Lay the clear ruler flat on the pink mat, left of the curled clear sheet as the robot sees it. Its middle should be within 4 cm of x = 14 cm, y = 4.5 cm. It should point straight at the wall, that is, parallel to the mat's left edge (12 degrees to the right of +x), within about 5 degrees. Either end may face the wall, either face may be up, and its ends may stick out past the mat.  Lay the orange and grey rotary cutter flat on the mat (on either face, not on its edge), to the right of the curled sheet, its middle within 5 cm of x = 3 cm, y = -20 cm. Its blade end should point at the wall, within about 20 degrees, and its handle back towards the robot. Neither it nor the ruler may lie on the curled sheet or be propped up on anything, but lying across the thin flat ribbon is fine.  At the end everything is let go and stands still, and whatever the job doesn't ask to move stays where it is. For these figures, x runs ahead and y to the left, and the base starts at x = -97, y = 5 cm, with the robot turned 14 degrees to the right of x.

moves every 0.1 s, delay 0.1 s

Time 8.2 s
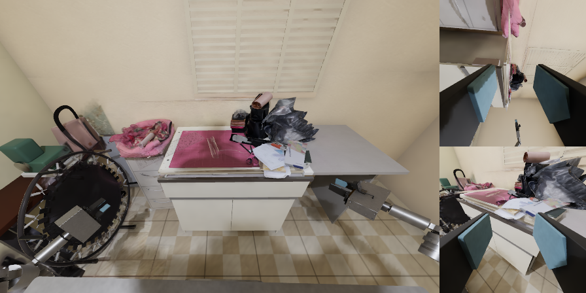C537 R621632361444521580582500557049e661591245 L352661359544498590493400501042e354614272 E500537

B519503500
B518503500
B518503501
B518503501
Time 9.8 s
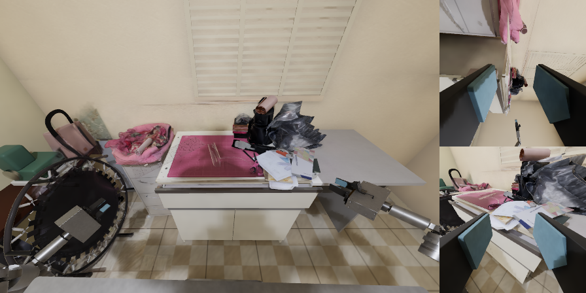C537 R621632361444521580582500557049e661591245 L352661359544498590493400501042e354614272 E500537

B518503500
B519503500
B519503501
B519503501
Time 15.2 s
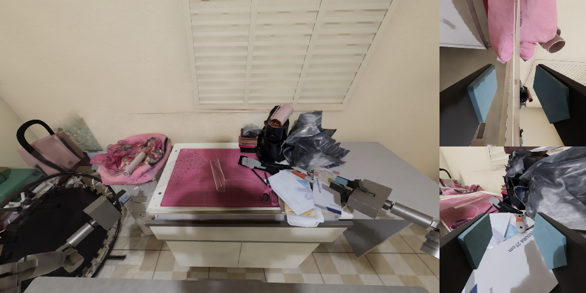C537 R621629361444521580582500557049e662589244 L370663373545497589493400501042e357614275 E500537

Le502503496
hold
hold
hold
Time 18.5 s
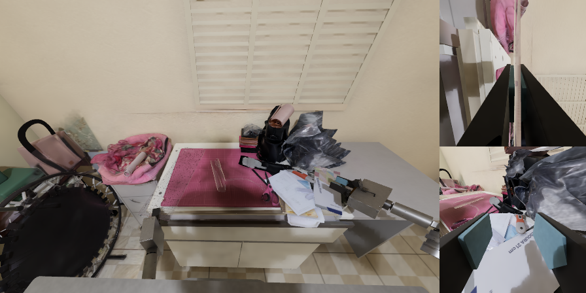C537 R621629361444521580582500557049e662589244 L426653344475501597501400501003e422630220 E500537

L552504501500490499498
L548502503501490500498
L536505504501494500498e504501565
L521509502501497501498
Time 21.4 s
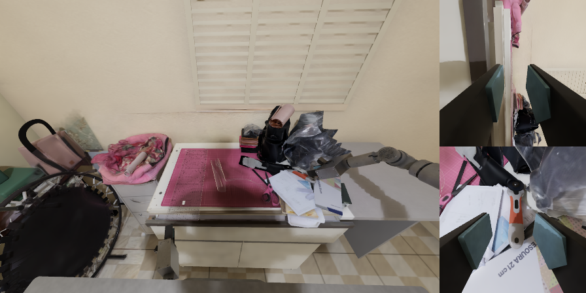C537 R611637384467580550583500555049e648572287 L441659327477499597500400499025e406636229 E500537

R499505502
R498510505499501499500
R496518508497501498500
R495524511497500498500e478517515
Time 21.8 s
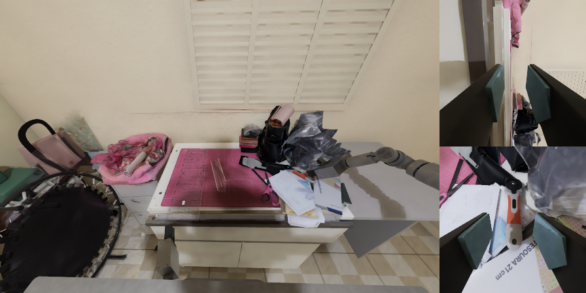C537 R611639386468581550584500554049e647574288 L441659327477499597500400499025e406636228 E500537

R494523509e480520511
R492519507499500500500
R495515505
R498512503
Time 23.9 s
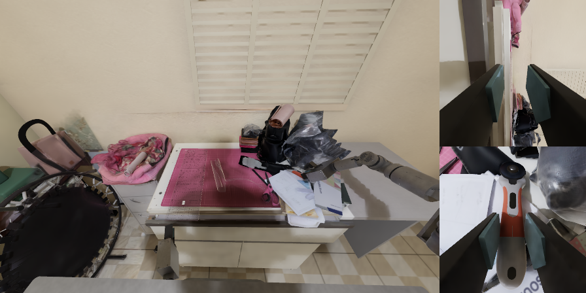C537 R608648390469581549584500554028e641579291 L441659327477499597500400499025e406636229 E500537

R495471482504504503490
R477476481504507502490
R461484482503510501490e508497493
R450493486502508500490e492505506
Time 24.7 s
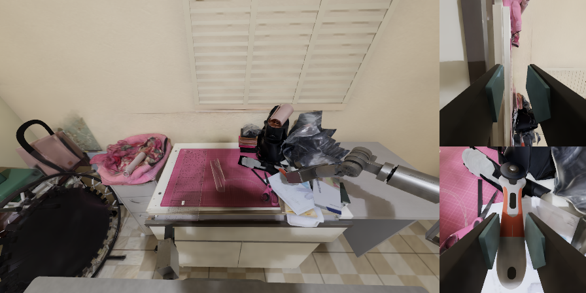C537 R579638380480576562595500531028e639578293 L441659327477499597500400499025e406636228 E500537

R438502491502507500490e449535518
R436506490501508502490
R437506491501507502490
R440509494501507501490e439519509
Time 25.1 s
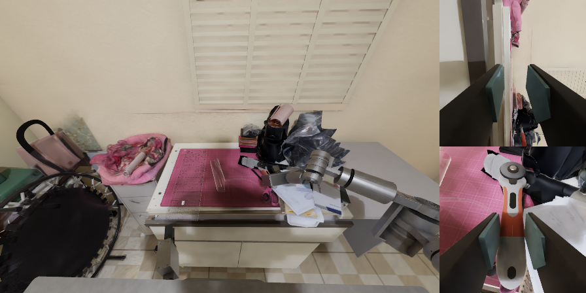C537 R549640377488574566598500517028e615588302 L441659327477499597500400499025e406636228 E500537

R443515495501507500490e435519504
R448520496501506501490
R454520499501505501490
R469519499500504500490
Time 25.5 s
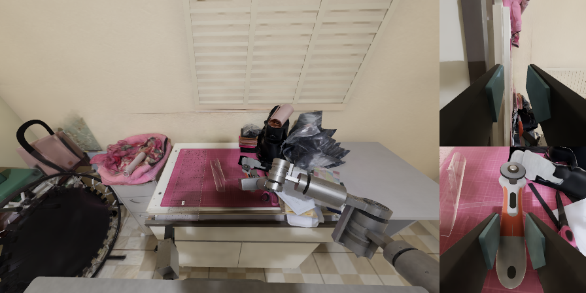C537 R531646377495573569600500507028e594592305 L441659327477499597500400499025e406636228 E500537

R481518498e476496500
R491515499e489493503
R499511501
R500505501
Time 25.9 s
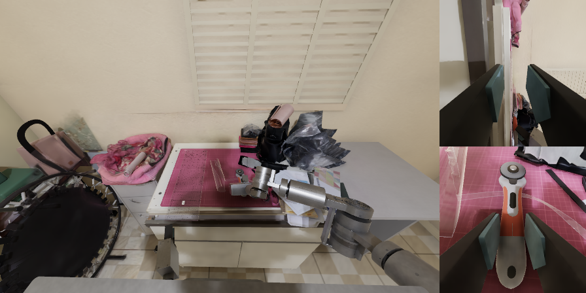C537 R524654377497573569600500505028e584592305 L441659327477499597500400499025e406636228 E500537

hold
hold
hold
R500500500500501500522
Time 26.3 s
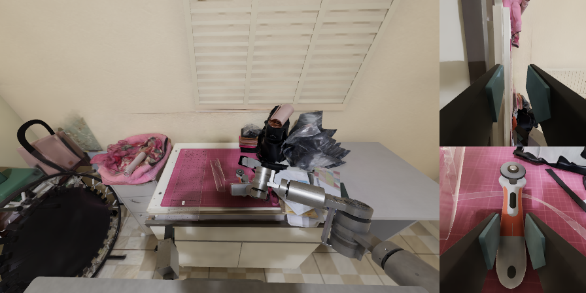C537 R524654377497573569600500505028e584592305 L441659327477499597500400499025e406636228 E500537

R500500500500501500522
R500500500500500500515
hold
hold
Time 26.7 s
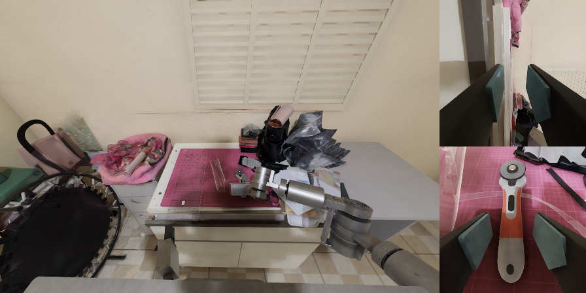C537 R524654377497573569600500504049e583592305 L441659327477499597500400499025e406636228 E500537

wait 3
R500495498
R500489497
R501480493
R502472489
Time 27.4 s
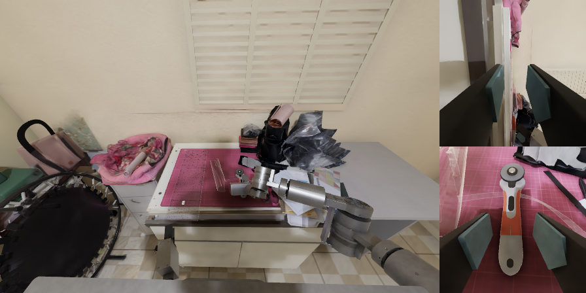C537 R524651375498573569600499504049e584591306 L441659327477499597500400499025e406636228 E500537

R506469482e515487508
R511468475e518489506
R512471477
R510476479
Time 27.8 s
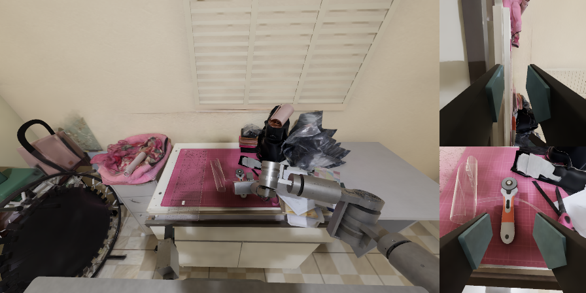C537 R527637365498573569600499504049e590586308 L441659327477499597500400499025e406636228 E500537

R507483486
R504488491
R502494495e501507497
Re500508497
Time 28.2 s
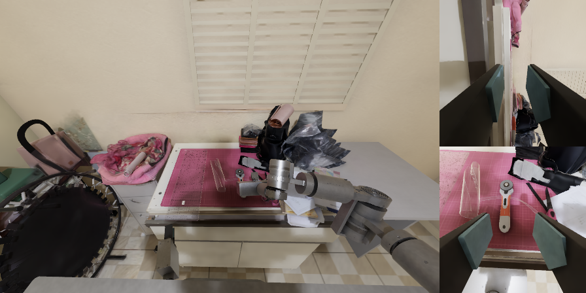C537 R530631360498573569600499504049e593585309 L441659327477499597500400499025e406636228 E500537

hold
hold
hold
hold
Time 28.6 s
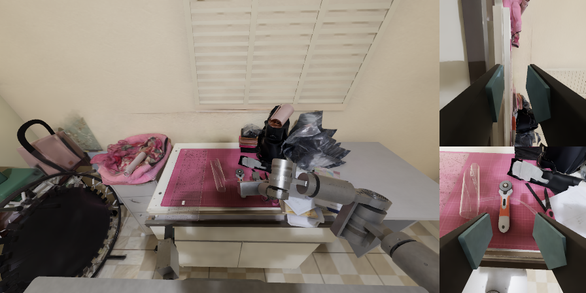C537 R530631360498573569600500504049e593586308 L441659327477499597500400499025e406636228 E500537

hold
hold
hold
hold
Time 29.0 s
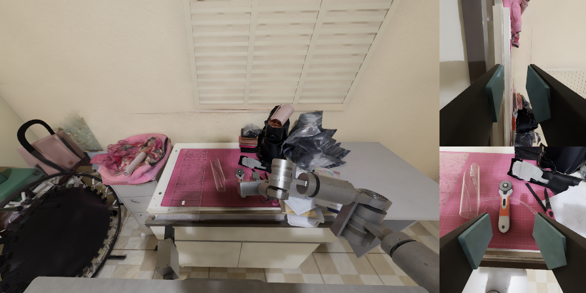C537 R530631360498573569600500504049e593586308 L441659327477499597500400499025e406636228 E500537

hold
hold
hold
hold
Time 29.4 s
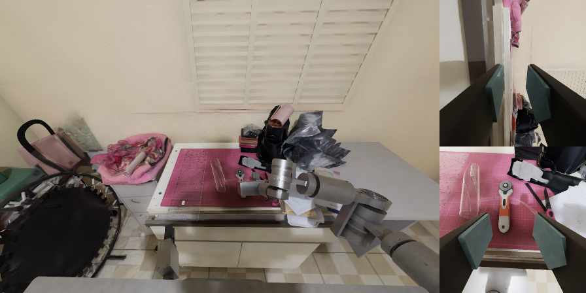C537 R530631360498573569600500504049e593586308 L441659327477499597500400499025e406636228 E500537

hold
hold
hold
hold
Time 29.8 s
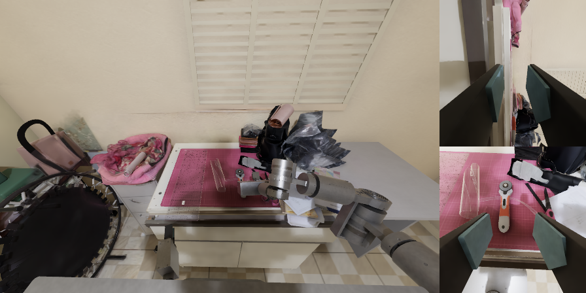C537 R530631360498573569600500504049e593586308 L441659327477499597500400499025e406636228 E500537

done
